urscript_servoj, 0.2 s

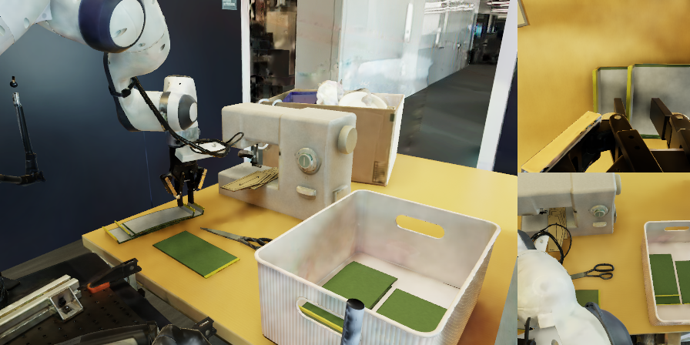R joints 10 52 24 -89 -26 134 -45, 597 339 44, -3 -1 -100, -100 1 3, 30. Camera 73 -566 493, 63 70 -33, 75 -66 0
servoj([0.1684, 0.9057, 0.4103, -1.5620, -0.4597, 2.3465, -0.7926])
rq_move(167)

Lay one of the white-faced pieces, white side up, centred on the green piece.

servoj([0.1748, 0.9300, 0.3966, -1.5598, -0.4765, 2.3925, -0.7814])
rq_move(165)
